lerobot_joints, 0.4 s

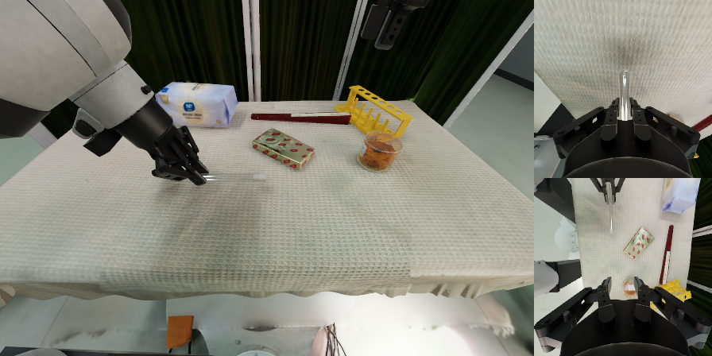R joints 16 -23 -6 -145 3 123 -129, 409 -163 287, 2 9 -100, 100 5 2, 45. L joints -7 5 -7 -158 -72 155 -84, 350 131 51, 3 -43 -90, 100 5 1, 19. Camera 76 -23 337, 68 3 -73, 5 -100 0
{"right_j1.pos": 15.6, "right_j2.pos": -23.2, "right_j3.pos": -5.6, "right_j4.pos": -144.6, "right_j5.pos": 3.0, "right_j6.pos": 123.3, "right_j7.pos": -128.9, "right_grip.pos": 53, "left_j1.pos": -6.9, "left_j2.pos": 4.8, "left_j3.pos": -7.1, "left_j4.pos": -158.3, "left_j5.pos": -71.7, "left_j6.pos": 154.6, "left_j7.pos": -83.9, "left_grip.pos": 22}

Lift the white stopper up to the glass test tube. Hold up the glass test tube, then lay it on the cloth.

{"right_j1.pos": 15.2, "right_j2.pos": -23.0, "right_j3.pos": -5.4, "right_j4.pos": -144.0, "right_j5.pos": 1.5, "right_j6.pos": 121.7, "right_j7.pos": -128.8, "right_grip.pos": 53, "left_j1.pos": -7.4, "left_j2.pos": 11.0, "left_j3.pos": -7.7, "left_j4.pos": -154.5, "left_j5.pos": -75.6, "left_j6.pos": 157.3, "left_j7.pos": -80.2, "left_grip.pos": 49}
